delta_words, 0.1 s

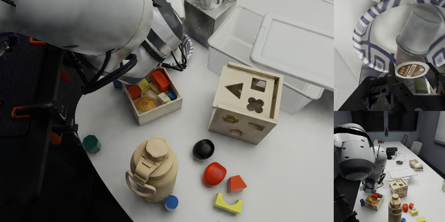R 25 606 569, 35 83 43, -77 0 63, 50. Camera 663, 0 89 46, 100 -1 0

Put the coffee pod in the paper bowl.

R right 10 down 10 near 4 tipaway 1 cw 1 tipright 1 close 40
